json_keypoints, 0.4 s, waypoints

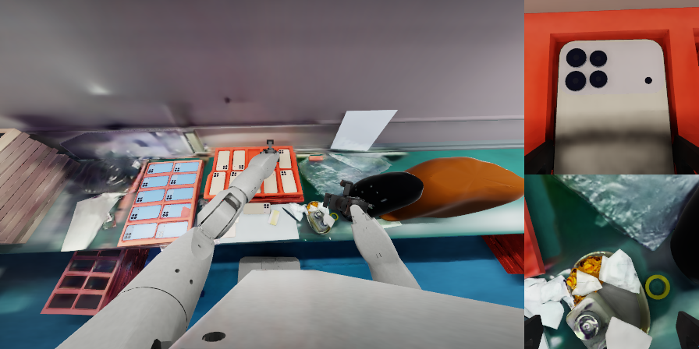R 411 -297 240, 46 -12 -88, -26 -96 0, 89. L 763 10 131, 56 -1 -83, -1 -100 1, 80. Base. Head 0 60. Camera 161 58 928, 51 0 -86, 0 -100 0
{"right": {"points": [355.6, -282.2, 345.9, 424.9, -244.4, 240.3, 396.2, -349.7, 240.2]}, "left": {"points": [695.0, 11.9, 229.8, 762.3, -39.3, 131.2, 763.2, 60.2, 130.4]}, "base": [0.0, 0.0, 0.000], "head": [0.000, 1.046]}

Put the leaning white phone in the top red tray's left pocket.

{"right": {"points": [355.7, -282.1, 345.9, 424.9, -244.4, 240.2, 396.2, -349.7, 240.2]}, "left": {"points": [695.6, 10.3, 232.0, 763.8, -46.1, 134.0, 764.5, 63.9, 133.0]}, "base": [0.0, 0.0, 0.001]}
